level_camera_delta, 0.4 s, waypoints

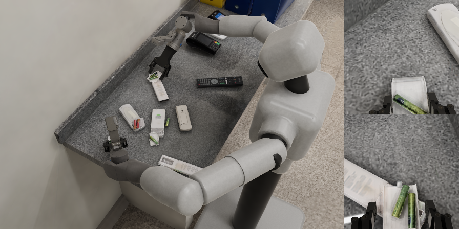R -72 1135 1170, -51 63 -59, -76 0 65, 61. L -224 1138 798, -23 58 78, 96 0 29, 44. Camera 1169, 0 77 63, 100 0 0

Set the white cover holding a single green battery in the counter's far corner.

R500503500501500499499 L498511501500500500490
